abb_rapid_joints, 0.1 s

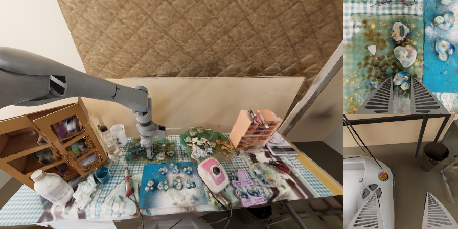R joints -127 -1 17 -112 8 -6 16, 25 -341 -198, 49 2 -87, -1 -100 -3, 119. L joints -51 34 123 -101 -52 54 -36, 485 151 20, 0 0 -100, -100 -7 0, 40. Base. Camera 53 27 618, 81 0 -58, 0 -100 0
T_ROB_R: MoveAbsJ [-127.5,-1.3,17.0,-112.2,7.6,-6.4,16.1], vmax, fine, tool0;
T_ROB_R: g_MoveTo 119.1;
T_ROB_L: MoveAbsJ [-51.0,34.3,123.4,-101.1,-52.4,54.2,-36.1], vmax, fine, tool0;
T_ROB_L: g_MoveTo 40.1;
Set_base [0.0,0.0,0.0];

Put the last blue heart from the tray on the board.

T_ROB_L: MoveAbsJ [-52.6,34.9,123.5,-102.7,-52.4,54.3,-36.9], vmax, fine, tool0;
T_ROB_L: g_MoveTo 36.5;
Set_base [-0.2,0.2,0.0];
